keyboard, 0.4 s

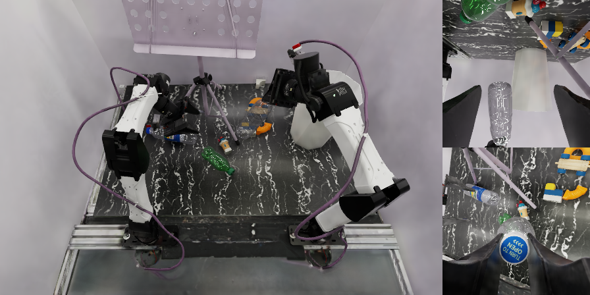R 140 581 528, -38 58 72, 90 41 16, 28. L -114 745 557, 52 85 -4, -2 6 100, 92. Camera 950, -2 86 51, 100 2 0

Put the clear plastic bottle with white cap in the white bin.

R> d69 r90 w11 i19 e10 l4 x28 L> a24 f39 w31 i9 e3 j30
